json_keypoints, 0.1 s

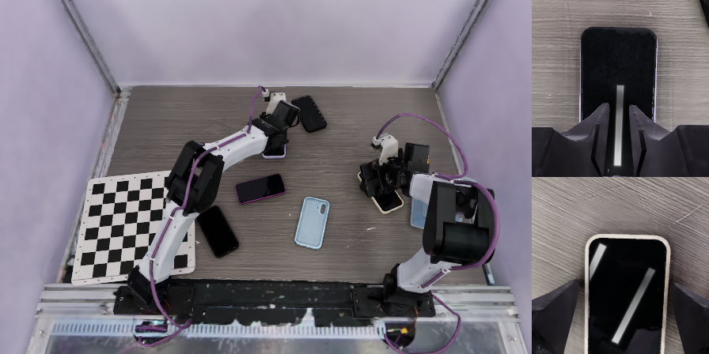R 350 -309 20, 62 31 -72, 43 -90 -2, 89. L 511 -4 34, 75 3 -66, 4 -100 0, 21. Camera -175 -8 956, 50 3 -87, 1 -100 -2
{"right": {"points": [275.9, -346.0, 106.8, 326.9, -260.0, 21.0, 373.6, -358.1, 19.2]}, "left": {"points": [421.8, -7.4, 113.8, 512.2, -23.9, 34.1, 510.5, 16.8, 34.1]}}

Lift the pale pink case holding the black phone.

{"right": {"points": [275.9, -346.0, 106.8, 326.7, -259.6, 21.0, 373.8, -358.6, 19.3]}, "left": {"points": [420.5, -6.7, 110.1, 508.9, -22.3, 28.0, 507.6, 17.5, 28.7]}}
